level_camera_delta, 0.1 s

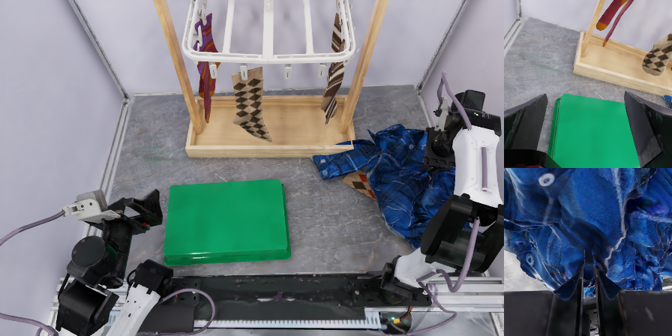R 430 780 454, 10 94 32, 96 -1 -27, 9. L -296 665 328, -3 5 100, 94 -33 5, 84. Camera 960, -4 86 51, 100 5 0

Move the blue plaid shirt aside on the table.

R498539501491499505491 L500500500
